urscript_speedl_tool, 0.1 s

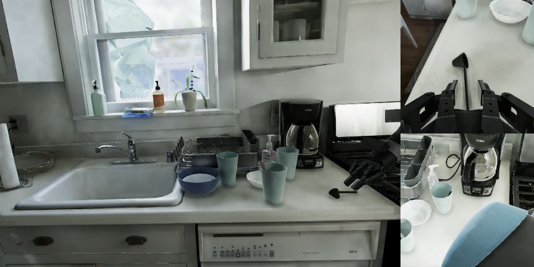R 532 387 796, -76 64 -7, -9 1 100, 30. Camera 426, -1 22 98, 100 5 0

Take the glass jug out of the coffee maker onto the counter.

speedl(in_tool([0.101, 0.079, -0.068, -0.58, 0.04, 0.46]), a=5)
rq_move(164)
